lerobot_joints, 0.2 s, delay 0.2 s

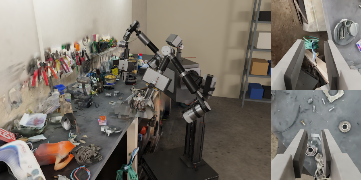R joints 49 67 -28 -101 128 68 51, 393 -198 201, 17 13 -98, 24 -97 -9, 13. L joints -11 43 -40 -100 93 -117 87, 444 428 286, 43 -7 -90, 60 -72 34, 18. Camera 948 1616 805, -32 -88 -34, -94 34 0
{"right_j1.pos": 49.1, "right_j2.pos": 67.3, "right_j3.pos": -27.7, "right_j4.pos": -101.3, "right_j5.pos": 127.7, "right_j6.pos": 68.5, "right_j7.pos": 51.0, "right_grip.pos": 16, "left_j1.pos": -10.6, "left_j2.pos": 42.6, "left_j3.pos": -40.2, "left_j4.pos": -100.4, "left_j5.pos": 92.9, "left_j6.pos": -117.1, "left_j7.pos": 87.0, "left_grip.pos": 22}

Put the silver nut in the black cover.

{"right_j1.pos": 48.1, "right_j2.pos": 73.5, "right_j3.pos": -22.1, "right_j4.pos": -91.2, "right_j5.pos": 125.5, "right_j6.pos": 68.1, "right_j7.pos": 42.6, "right_grip.pos": 0, "left_j1.pos": -10.3, "left_j2.pos": 42.6, "left_j3.pos": -40.2, "left_j4.pos": -100.6, "left_j5.pos": 92.9, "left_j6.pos": -116.8, "left_j7.pos": 86.8, "left_grip.pos": 21}
